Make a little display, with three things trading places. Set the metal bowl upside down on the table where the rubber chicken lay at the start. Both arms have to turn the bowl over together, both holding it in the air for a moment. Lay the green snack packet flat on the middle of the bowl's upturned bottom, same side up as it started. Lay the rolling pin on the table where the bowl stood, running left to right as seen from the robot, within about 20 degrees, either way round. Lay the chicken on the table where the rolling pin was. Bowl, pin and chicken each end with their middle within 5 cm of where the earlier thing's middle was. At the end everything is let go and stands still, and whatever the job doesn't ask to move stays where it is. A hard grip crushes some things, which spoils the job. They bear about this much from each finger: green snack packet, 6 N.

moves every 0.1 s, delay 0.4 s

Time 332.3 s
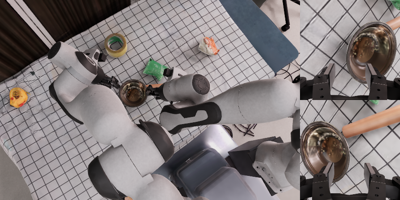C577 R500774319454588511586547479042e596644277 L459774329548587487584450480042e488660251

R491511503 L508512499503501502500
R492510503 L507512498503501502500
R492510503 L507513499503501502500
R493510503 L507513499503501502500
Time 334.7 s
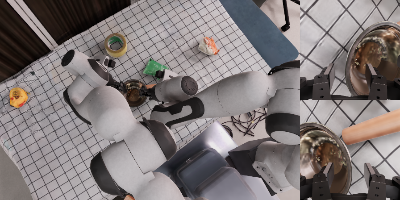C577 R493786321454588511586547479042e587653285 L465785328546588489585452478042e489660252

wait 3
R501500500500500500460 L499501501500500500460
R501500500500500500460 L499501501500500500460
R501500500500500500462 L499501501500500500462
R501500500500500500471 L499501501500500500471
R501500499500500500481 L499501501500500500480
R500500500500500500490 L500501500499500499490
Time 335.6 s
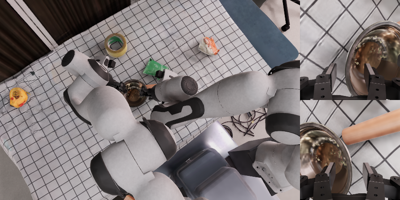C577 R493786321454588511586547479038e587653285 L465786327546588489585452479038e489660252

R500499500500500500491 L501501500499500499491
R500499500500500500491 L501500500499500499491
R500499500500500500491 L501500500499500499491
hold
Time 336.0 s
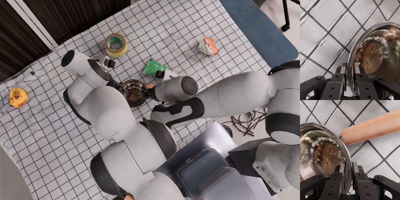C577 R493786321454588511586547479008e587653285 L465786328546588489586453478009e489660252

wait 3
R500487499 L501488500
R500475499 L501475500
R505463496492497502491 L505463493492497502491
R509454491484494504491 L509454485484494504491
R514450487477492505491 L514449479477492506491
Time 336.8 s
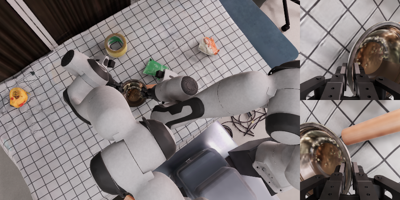C577 R493786321454588511586547479008e587653285 L465786328546588489585452479009e489661252

R519449487475491505491 L518448478474491507491
R520452486474491505491 L519450477473491506491
R518455484474490505491 L518453475472491506491
R516458483473490505491 L516456474471491506492
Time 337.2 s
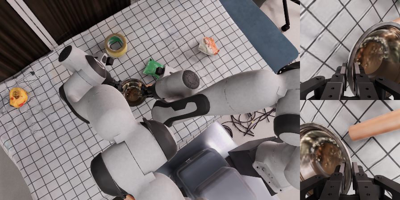C577 R493779321453588503585547477008e592649284 L465779326546587483586451485009e490659252

R513459483473490506491 L513457474471491506492
R511461485473491505491 L511458475471491506492
R510463486473491505491 L510460477471491505492
R509465487473491504491 L510462478471492504492
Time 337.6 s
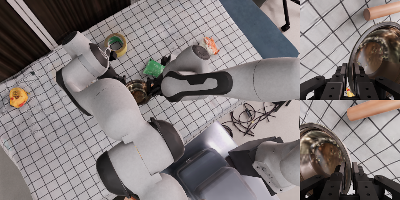C577 R499766318451584476586542472008e605642284 L470766321546581465588452505009e493658252

R509466488472492503491 L510464479471492504492
R507468490472492502491 L509466480471492504492
R507470491472491502491 L508468481471492504492
R506472492472491501491 L508470482471492503492
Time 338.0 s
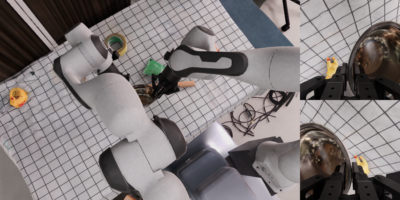C577 R505754313453572449588536469008e610641285 L475755314549570448587458525009e495659254

R507473494472491500491 L509471483471491502492
R508474495472490499491 L510473484471491501492
R509475496472490498491 L511474484472491500492
R509476496472490498491 L512475484472491499492
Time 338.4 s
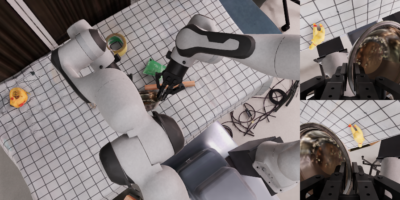C577 R509745309457555428590528467008e612643290 L480745307554553434584467542009e494663257

R509477496472490497491 L512475484472491499492
R509478496472490497491 L513476484472491498492
R509479496472490496491 L513477484472491498492
R509480495472490496491 L513478483472491497492
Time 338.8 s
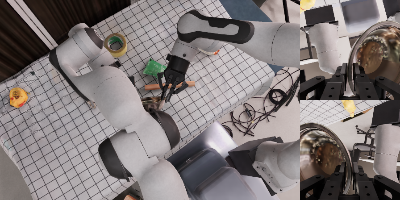C577 R512737305465534413594516469008e611648298 L484737301560531427580479557009e492669261

R509480494471490495491 L514478481472490496492
R510481493471490495491 L515479480472490495492
R510482493471491494491 L515480479472490495492
R507486495478493497491 L512484484480492497492
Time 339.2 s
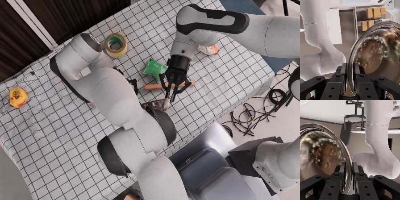C577 R516731303475511404597503475008e610655306 L488731297567508426574492567009e490673262

R507488496480494497491 L511485485481493497492
R507487497481494496491 L511485486483494497492
R507486497482494496491 L512484487483494496492
R505489498486495498491 L510486489487495498492
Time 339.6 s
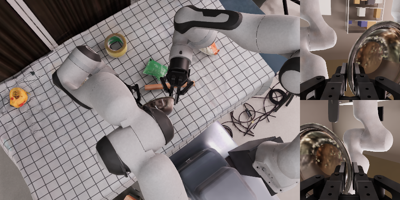C577 R520727301483488402598490484008e608663313 L492727292573484433568505573009e489674263

R505491499487496498491 L509488490488496498492
R505491499487496498491 L509488490488496499492
R505490499486496498491 L510487490488496498492
R505491498486496498491 L510487490487496498492
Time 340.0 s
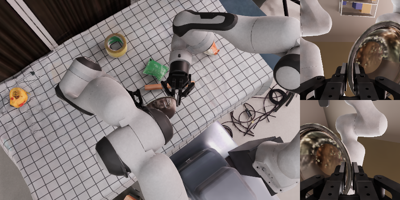C577 R521725299486474404598482491008e607667316 L494725289575470440565513575009e489674263

R505491498486496498491 L510488489488496498492
R504492499489497499491 L508488491491497499492
R503492500492499500491 L507489493493498500492
R502492501494500501491 L505488495496499501492
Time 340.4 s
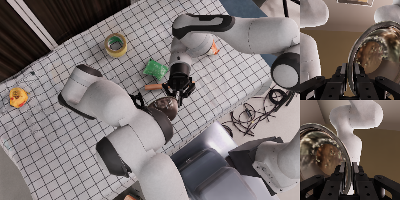C577 R523724298489465407597478496008e607670318 L496725287575462446563517576009e489674263

R501492501495500501491 L505488496497500502492
R501492502496500502491 L504488497497500502492
R501492502496501502491 L504488497497500502492
R501493501496501501491 L504490496
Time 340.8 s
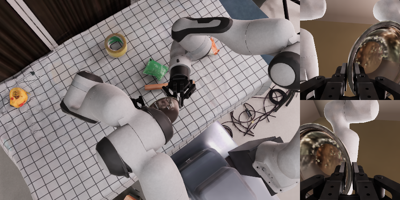C577 R524724297490459409597475501008e607673319 L497725285576456451561521576009e489674263

R501495501 L504493496
R500498502 L503496497
R499500503 L502499498
R499501503 L501501499
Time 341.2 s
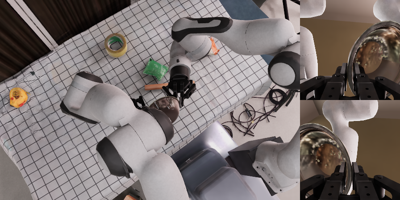C577 R524723297491458410597476502008e607673319 L497723285576456452561523576009e490673262

R498502503 L501502499
R498502503 L501503500
R498502503 L501503500
R498502503 L500503500
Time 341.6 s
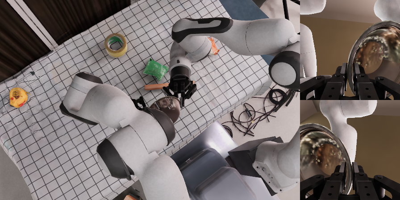C577 R524722297492455411597476503008e607673320 L498721285576455453561524575009e490671261

R498502502 L500503499
R498501502 L500502499
R498501502 L500502499
R498501501
R498500501
R498500501
R498500501
R498500501
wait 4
R498499500501500501533
R498499500501500501533
R499499500501500501532
R503500496500497501523
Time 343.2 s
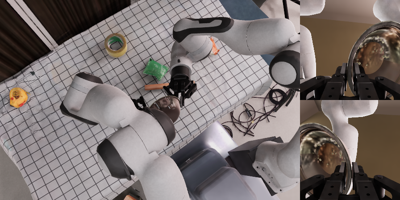C577 R524722297490455411597476502008e608673320 L498722285577456453561524576009e490671261

R505500493499497500514 L500500503
R505500492499497500505 L500500503
R505500492499497501500 L500500503
R506500493499497501500 L499500503
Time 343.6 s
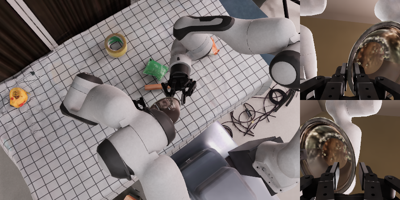C577 R523722299488456411597476499032e608673320 L498722284576456453561524575009e490671261

R506500495 L499500503
R505501497 L499500502
R504500499 L499500502
R502500500 L499500502
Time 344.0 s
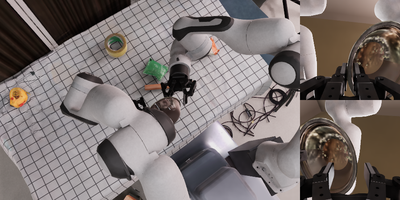C577 R522722299489456411597476500042e607673320 L498722284576456452561524575009e490671261

L499500502
R502504509 L499500502
R503508517 L499500502
R504513529
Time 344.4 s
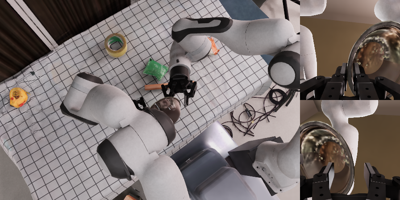C577 R524722297491455411597476502041e607674320 L498722284576456452561524575009e490671261

R503517538
R502519541
R501518540
R494516525506502495518 L492501491498505506492
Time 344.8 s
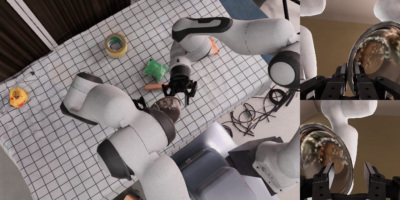C577 R524723298491456411597476502041e607674320 L498722284576456452561524576009e490671261

R488514511512504490518 L485502481497510512492
R484513501517506486515 L478502471496515518492
R482511496521507483506 L474500467496518521492
R484510494523508481500 L473497465497519523492
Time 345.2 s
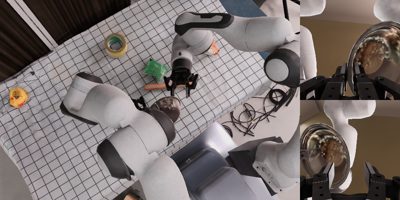C577 R526728308490456411597477500043e607680323 L498722284576456452561524576009e490671261

R487511492524508480500 L472496465497519523492
R490513493525509480500 L472496465497520523492
R492515495525509480500 L471496465496520523492
R494516498524510480500 L471496465495520523492
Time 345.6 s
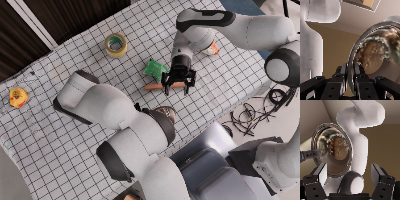C577 R522733310481468407594468492060e608678322 L492723277575466444566536566009e490669260

R495517500524510480500 L471496465495520523492
R496519502524511480500 L471495464495520523492
R497519504524511480500 L471495463495520522492
R499520506523511480500 L471493463495519522492
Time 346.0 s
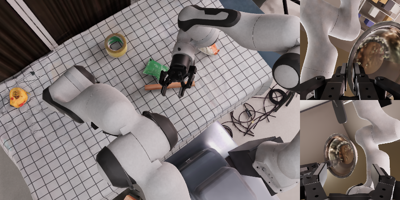C577 R518737309472489405588458479060e608668317 L484723269571479433567550555009e491664257

R500520507523511480500 L470492463495519522492
R502520510523511480500 L469491463495520522492
R502520511523511480500 L468490462495520522492
R504519513523511481500 L468489463495520522492
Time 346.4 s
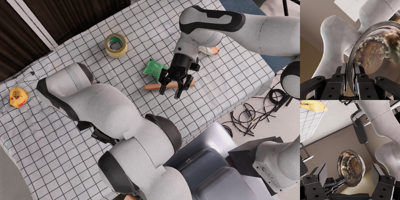C577 R516743310464517408577450460060e608657308 L472722259559492420562568539009e494659254

R504518515523511481500 L467488464495520522492
R506518516523512481500 L466487464495520522492
R506517518523512482500 L465487465495521522492
R507516518523512482500 L465486466495521522492
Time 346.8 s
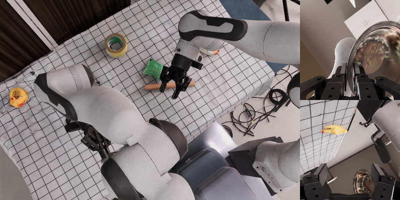C577 R515750313462539416566448446060e608651301 L462721252547499412553580527009e496655251

R508515519522512482500 L465485467495521522492
R509513519522512483500 L465484468495521522492
R509512520522512483500 L464483469495521522492
R509510520522512484500 L466482471496520521492
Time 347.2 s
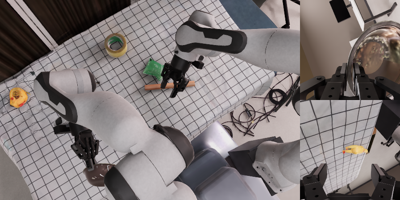C577 R516757318464565432551453428060e608646293 L449718242528504404535593514009e499649245

R508507518520512486500 L469483475496519519492
R507504514517511488500 L475485479497516516492
R508504515517511488500 L485490485498512510492
R508504516518511488500 L493493491498508506492
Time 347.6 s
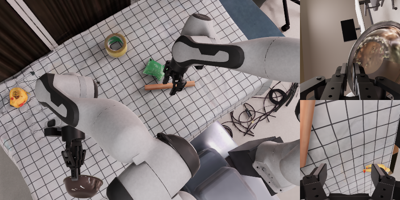C577 R518763324472582450538462416060e607643288 L438715235510503401516599504009e501645240

R506501513515510491500 L498495494498506503492
R505500511515510491500 L499495496498505502492
R505498511514510492500 L498496497498505501492
R505498512514510492500 L498495497499505501492
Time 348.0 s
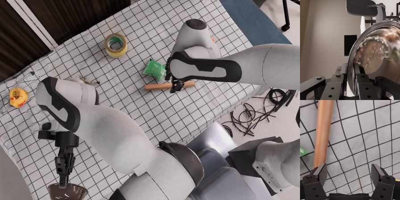C577 R519767329481592467528473408060e606642284 L430712230498501400502600501009e503642235

R504497509511508495500 L499496497499504501492
R504496509512508494500 L500497498
R505496509514509493500 L500498498
R504496510515510492500
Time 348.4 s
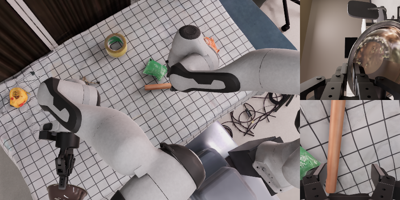C577 R521769332490598480520483404060e604642282 L430711229496500400501600500009e503641235

R502495506511508496500
R500494503507507499500
R500494503505505501500
R501494503504505502500
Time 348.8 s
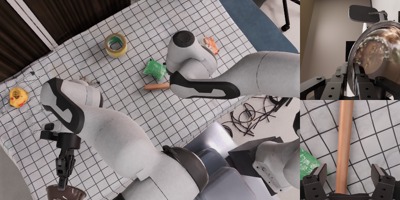C577 R522770335498600491515492402060e603642281 L430710229493500400500600500009e504640233

R500494503503504502500
R500494501503504502500
R500494500502503501500
R500495499
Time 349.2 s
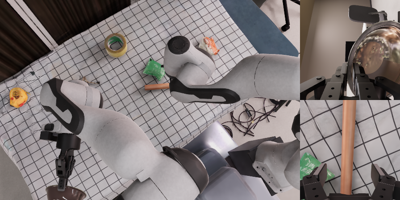C577 R523770335502600497512497401060e602642280 L430710228493500400500600500009e504640233

R500497499
hold
hold
hold
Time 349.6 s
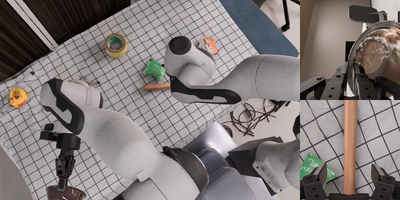C577 R523770336501600499510499400060e602642279 L430710228493500400500600500009e504640233

hold
hold
hold
R499516500
